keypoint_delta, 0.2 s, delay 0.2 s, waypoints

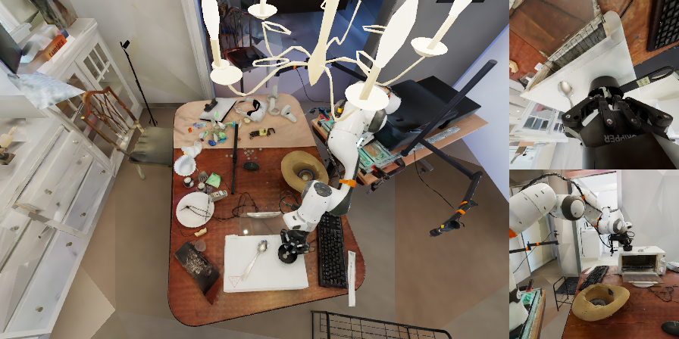R 146 956 204, -28 86 -43, 85 2 -52, 16. Camera 1195, 0 84 55, 100 0 0

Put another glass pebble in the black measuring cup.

R502500501490499508508500496
